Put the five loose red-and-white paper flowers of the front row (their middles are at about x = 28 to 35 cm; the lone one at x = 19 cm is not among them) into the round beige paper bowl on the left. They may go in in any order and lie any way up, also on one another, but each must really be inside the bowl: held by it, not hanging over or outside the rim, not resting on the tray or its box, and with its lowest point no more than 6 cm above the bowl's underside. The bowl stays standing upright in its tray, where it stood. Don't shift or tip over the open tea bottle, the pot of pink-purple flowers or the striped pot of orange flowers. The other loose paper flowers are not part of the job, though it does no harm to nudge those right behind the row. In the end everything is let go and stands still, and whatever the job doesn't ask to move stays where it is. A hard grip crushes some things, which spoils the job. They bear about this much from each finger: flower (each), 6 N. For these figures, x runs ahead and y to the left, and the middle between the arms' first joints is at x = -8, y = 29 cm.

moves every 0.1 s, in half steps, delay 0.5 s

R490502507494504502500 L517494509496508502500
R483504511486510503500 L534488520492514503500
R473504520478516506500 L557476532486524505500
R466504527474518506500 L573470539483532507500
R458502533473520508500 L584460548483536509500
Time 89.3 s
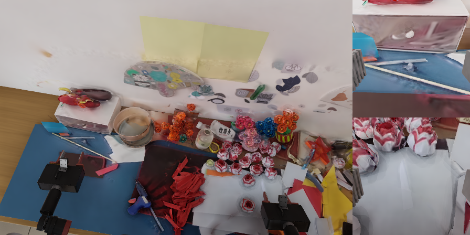C563 R607781314504565576600500494070e602762196 L408778353507536593600501493071e394766217

R453504538469524508500 L592456553481540509500
R454502534471522508493 L584458550481538509500e443462695
R458500529475520508493 L574460545483534509500e463446673
R466504525476518506500 L561466537486528507500
R472504522478514506500 L553468534488524507500
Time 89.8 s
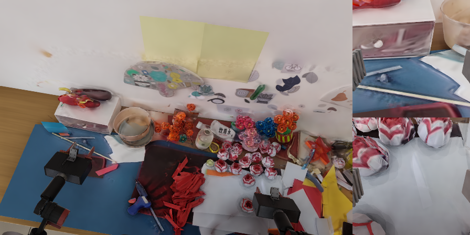C563 R599784319510580559598502480070e592772223 L425772361526550583595502469071e381767242

R477502516484512505500 L540478525490518505500
R481502511488510503500 L530480520494512502500
R490502505492506503500 L515492509496506502500
L502496504
hold
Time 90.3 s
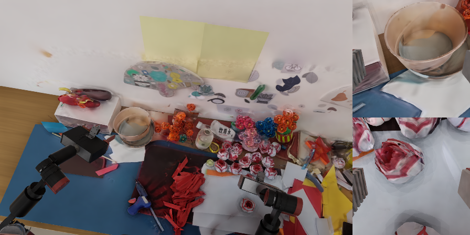C563 R589786327513593534593501463064e580771255 L446764371545564562581500441071e372759282

hold
hold
R506524506
R511548513
R511556513
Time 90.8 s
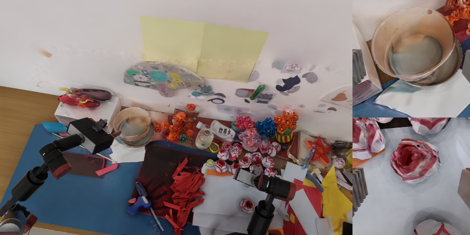C563 R586786329513595528592500460064e577769261 L449761374547566558578499437071e373754292

R511554513
R507542512
R505532508
R502514504500500500485
R500500500500500500485
R500490498500500500494
R500482500
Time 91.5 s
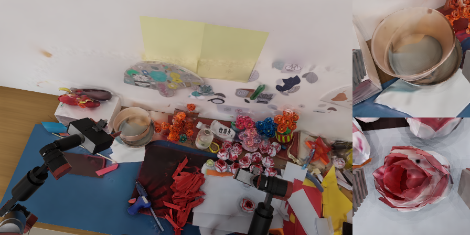C563 R588799332512595528591500459064e578770256 L449761374547567558578499437071e373754292

R500458502
R500438500
R486432505
R475430510
R483458507
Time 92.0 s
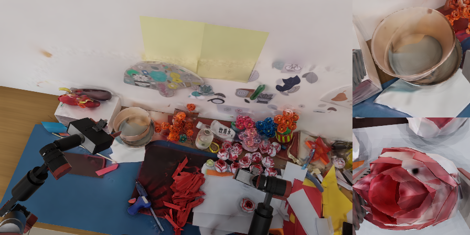C563 R589799333512595528591500459051e578770257 L449761374547567558578499437071e373754292

R496490502
hold
hold
R480500506500496500500
R461500513500492500500
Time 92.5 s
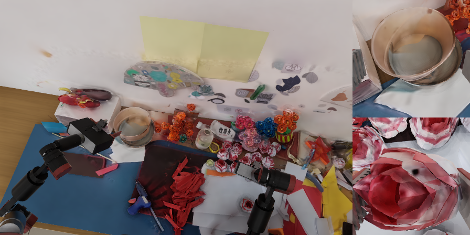C563 R586783334512595529591501459051e577766267 L449761374547567558578499437071e373754292

R437498521500486500500
R418498526500482500500
R396498532500478500500
R382496537500476500500
R377496539500474500500
R375496540502474500500
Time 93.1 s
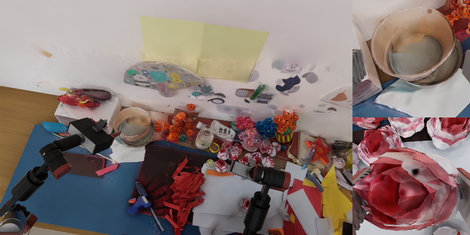C563 R578783336511595528594500465051e573764269 L449761374547567558578499437071e373754292

R373496538500474500500
R373496538500474502500
R375496540500474502500
R377496539500474500500
R384498537502476500500
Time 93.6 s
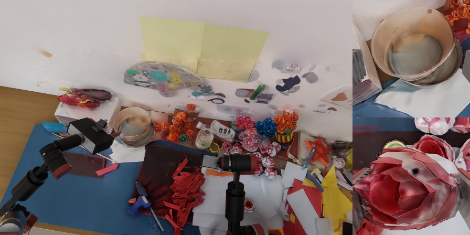C563 R547783346505595530599499487051e561757273 L449761374547567558578499437071e373754292

R394504532500478500500
R422528524500486500500e492464529
R445550516502492500500e499482518
R471558508
R486554503
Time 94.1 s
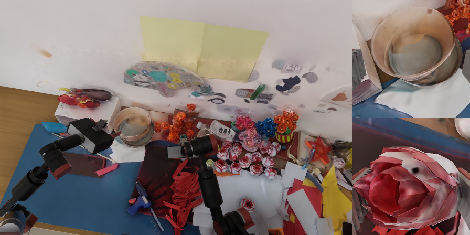C563 R513783357497595531599499511051e550745280 L449761374547567558578499437071e373754292

R494540500
R498530498
R498516498500500500510
R498504500500500500510
hold
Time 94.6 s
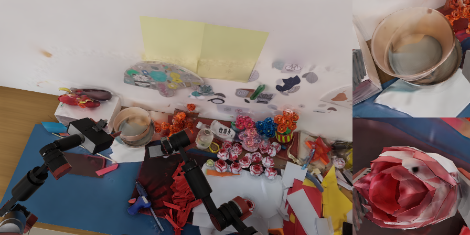C563 R500794361495595531598499519051e548739285 L449761374547567558578499437071e373754292

hold
hold
hold
R502480494 L502500500
R503460488
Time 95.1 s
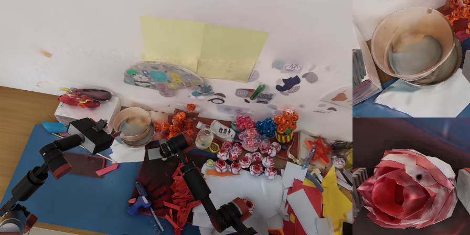C563 R499799360495595531598499519060e548740284 L449761374547567558578499437071e373754292

R508440479 L506502498498500502500
R516422473 L510504497
R562444473500492500500 L514502497498500502500
R606472476500486500500 L518504495496498504500
R629498478498486500500e584566496 L525506492492498505489
R633508480498484500500e594562499 L531508490492498505489
R637512482500482500500 L541510487490496507495
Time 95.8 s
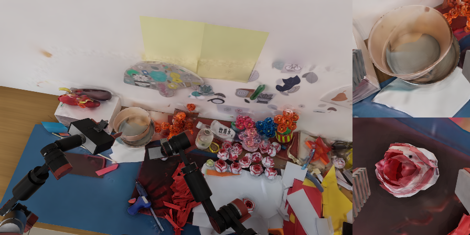C563 R501786356495595531598499519060e550743283 L451762373547568557577500437071e374754293

R633510482500482500500 L549514484487496509500
R635510484500484500500 L561514481485496511500
R633508482500484500500 L571518479483494513500
R635508482500484498500 L580518476481494513500
R635508482500482500500 L584520474479494516500
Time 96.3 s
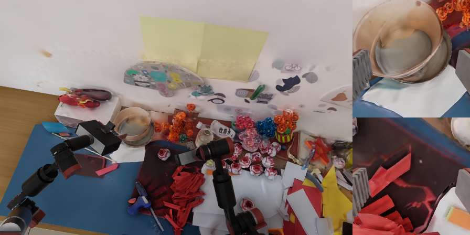C563 R533783350489595529593499536060e567755280 L458765370542574553579499439061e384754299

R629508484498484500500 L584518474479494516500
R623508485498486500500 L582518474481494513500
R609506486500486500500 L574520476481496511500e600480500
R599506486500488500500 L566524477481496511500e596482493
R579514488500490500500 L555530480485494511500
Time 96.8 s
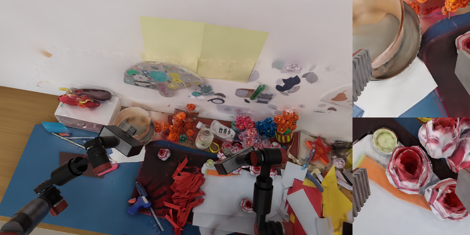C563 R569785346484595527586500552060e591763277 L477771364528587539583499444060e406750309

R566520491500492500500 L543536485487496509500
R540526495500494500500 L523536492488498507500
R522530496500496500500 L512532495492498507500
R510518497 L504518498e517502491
R502504498 Le512504493
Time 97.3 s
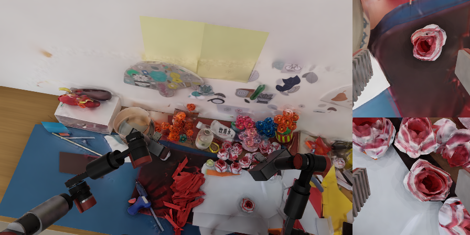C563 R598787342481595524578500562060e610764273 L495779358515596524586499448060e429744311

hold
hold
hold
R486512507 L504522506500498498500
R473524514 L507546512
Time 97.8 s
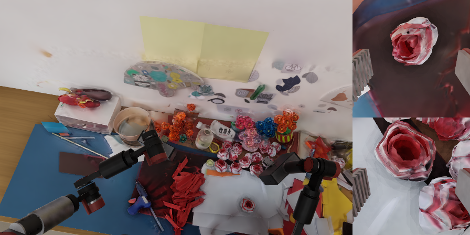C563 R603793340480595523576501565060e615765268 L498785357510598518587501450060e436742310

R477532512 L507554512
R487536509 L507552512
R492532507 L505540508
R494524504 L502528504e509510485
R496510502500500500488 L502512502498500500485e511508487
R500500500500500500488 L502502498498500500485
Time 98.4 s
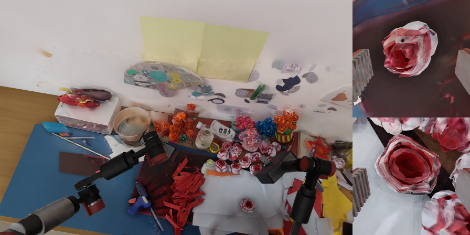C563 R599796343480595524576500565060e614766268 L500792359511598518587499451060e436744309

R500490500500500500494 L500490500500500500494
R500482500 L500482500
R500458502 L500458500
R500438500 L500438500
R486430503 L491430511
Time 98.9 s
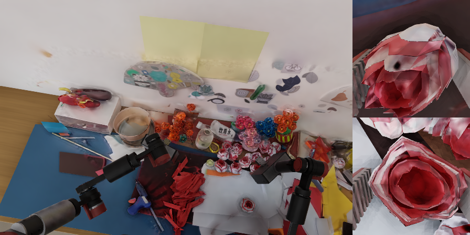C563 R598801344480595523576500565051e612766267 L500800360510598517587499451047e437745307

R472430506 L479430520
R482460505 L487460513
R496490502 L498490504
hold
hold
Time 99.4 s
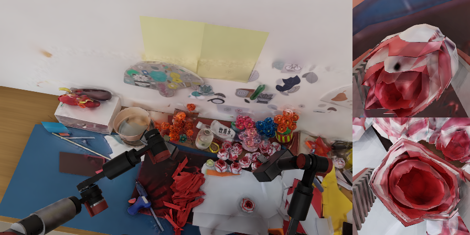C563 R597790344480595523576500565049e612764272 L499787361510598518587500451047e439742309

hold
R482500503 L487498513500494500500
R466498507 L474496528500490500500
R446498508 L459492547500484500500
R433498511 L446488560500478500500
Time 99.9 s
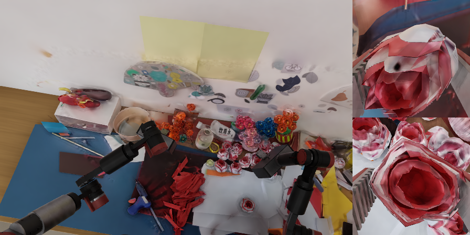C563 R594784345479595524576500565049e610762277 L497781363511598518587500451047e438739312

R413498513 L432484575502472500500
R399496516 L422484588502468500500
R391496518 L419484592500468500500
R387496519 L417484593500466500500
R383496517 L436518575500476500500
R385496517 L454552556500486500500
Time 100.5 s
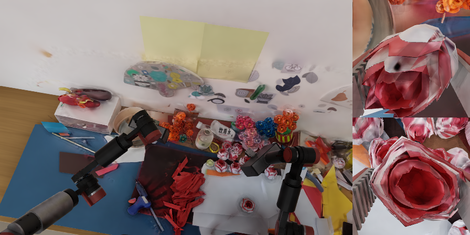C563 R579784347480595523576500565049e601761280 L485780376507598519594499467047e434734316

R385496517 L476570526500492500500
R385496517 L495574508
R385494517 L500568502
R385494517 L500556500
R391496516 L502540500
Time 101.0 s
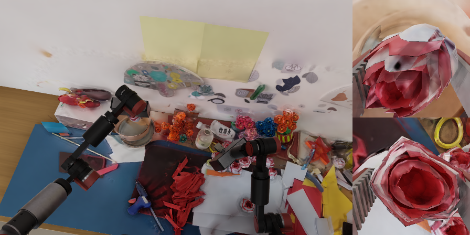C563 R549783352480595523576500565049e583757284 L466784397502598520600500492047e429726323

R393496516 L502526500
R407508515 L500514500500502500512
R419520512 L500504500500502500512
R444538506 L500476500
R466550505 L500452500
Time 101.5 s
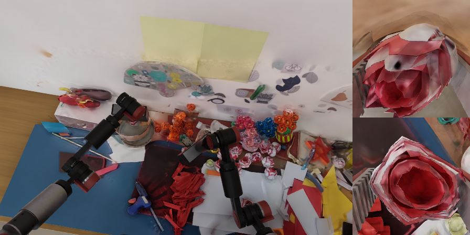C563 R518783357480595523576500565049e566749288 L465799399502598520600499493047e429728322

R482548501 L500434496
R492544501 L497422492
R496534500 L495426488
R498524498 L497432484e504500498
R498514500500500500512 L497442482e508500497
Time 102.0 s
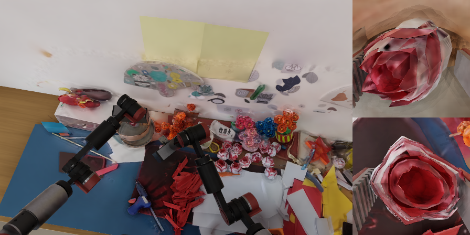C563 R499790360480595524576500565049e556742289 L465797399502598521600500492059e429728322

R498504500500500500512 L499450484
L500472494
L498494500
hold
hold
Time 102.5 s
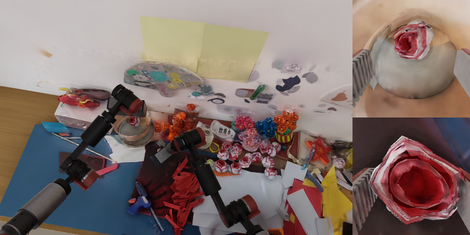C563 R498798360480595523576500565056e555743288 L464777395502598521600500492059e428726323

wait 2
R506482496 L502500498
R509464491
R517442485 L502500498
R523424480 L504500496
R562442477500508500500 L506502494500498500500
R600462474500514500500 L507502491
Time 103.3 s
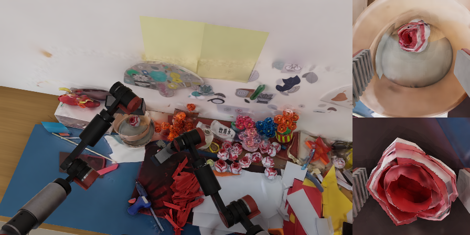C563 R498797359480595523576500565061e556743287 L464774394502598521600500492059e428726323

R620486475500520498500 L511502487500498500507
R627498478500522500500 L513500485500496500507
R629502478498522500500 L519502481
R629504476500524500500 L522502478500496500500
R629502478500524500500 L530504470500494500500
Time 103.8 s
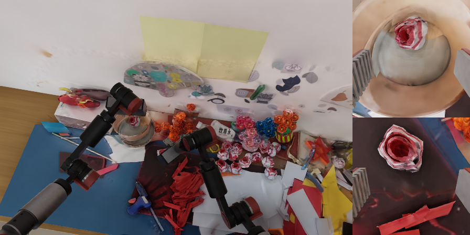C563 R512781354481595525579500561061e561747286 L465774393502598520600499493059e429727322

R629502476498522500500 L535504463500494500500
R629502476500522500500 L543506455500492500500
R629502478500522498500 L548506448500492500500
R629502478500522498500 L556506442500492500500
R629502478500524500500 L559508437500490500500
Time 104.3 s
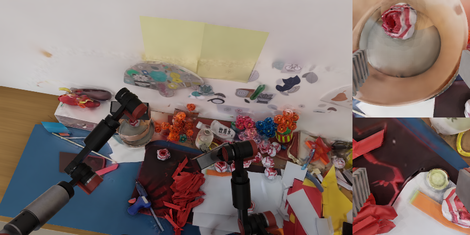C563 R546781348487595528591500542061e576758281 L471774387501598521600499497066e433730319

R623500479500522500500 L559508437500490500500
R615500479500520500500 L556506442500490500500
R601502480500518500500 L552510446500492500500
R591502483500516500500 L548514448500492500500
R573510486500512500500 L541522457498492500500
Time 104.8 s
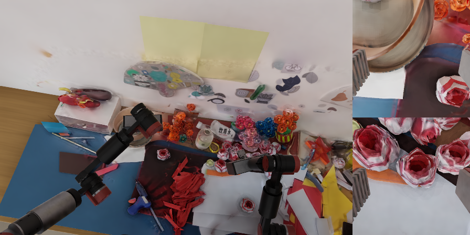C563 R581781342493595530598500522061e593764276 L484776373499598521600499506066e442735312

R561516489500510500500 L531532466498494500500
R539524491500510500500 L518534479500494500500e496512494
R522530494500508500500 L509534489e488510503
R508518497 L502518498
hold
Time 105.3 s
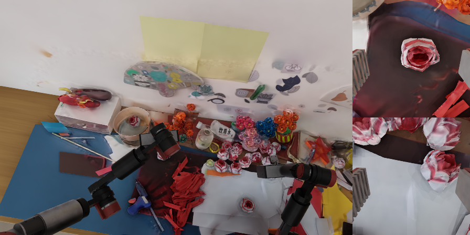C563 R608782337498595531600500506061e606766271 L498779359498598520599499515066e450738305

hold
hold
R498524506 L496524506
R497548514 L493548513
R497556514 L493556513
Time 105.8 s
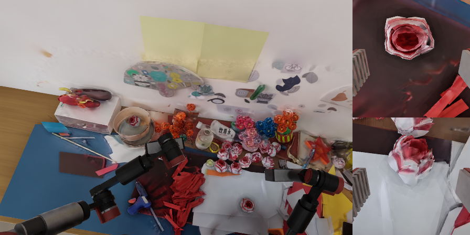C563 R613787336500595531600500502061e608768265 L500786356497598520598500518066e450741303

R497554516 L495556512
R497542512 L497542508
R499530508 L498530506
R500514504500500500484 L500514502500500500486
R500502500500500500484 L500500500500500500486e491496511
R500490500500500500493 L500490500500500500494e491494513
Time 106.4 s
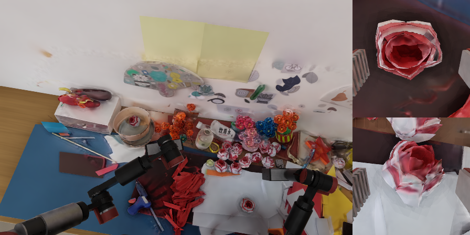C563 R613797340499595531600500501061e606769262 L500797359497598520598499518066e448743303

R500482500 L500482500
R500458500 L500460500
R500438500 L500440500
R486432505 L491430511
R473430508 L479428520
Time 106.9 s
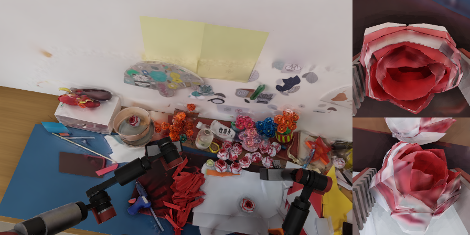C563 R613801340499595531600501501047e606770261 L499800359497598520598500518053e447743304

R484458505 L487460513
R496490502 L498490504
hold
hold
hold
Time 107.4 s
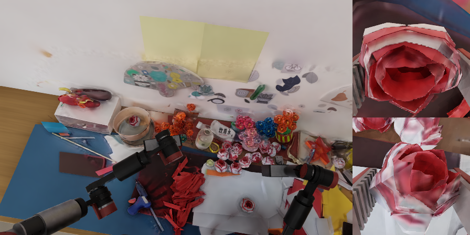C563 R611788341499595531600500501047e606767268 L497787361497598520598500518053e447739306

R480500504500498500500 L492486505
R462500507 L485472511500498500500
R439498511500496500500 L468464529500494500500
R421498514 L455460542
R399498518500494500500 L436474557502494500500
R383496521500494500500 L419488568502492500500
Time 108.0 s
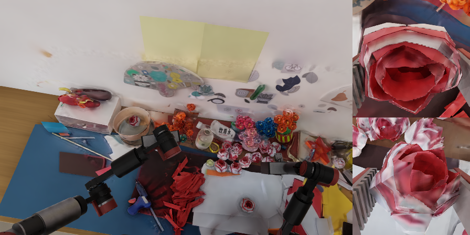C563 R608784341500595531600500502047e604765272 L496782362497598520598500518053e446736309

R377496521500494500500 L413500573500492502500
R375496522500492500500 L415508575500492502500
R375496522500492500500 L440538553
R375496522500494500500 L464568531
R375496522500494500500 L485576511
